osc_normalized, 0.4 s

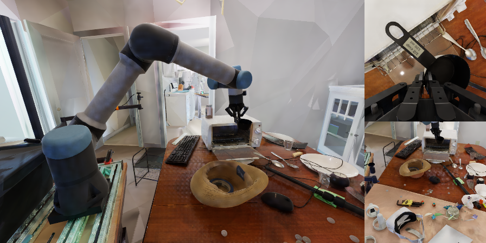R 748 246 247, 14 1 -99, 69 -72 10, 6. Camera 230 -480 492, 23 93 -27, 97 -26 -5

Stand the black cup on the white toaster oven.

[-0.002, 0.525, 0.106, -0.100, -0.011, 0.180, 1.00]
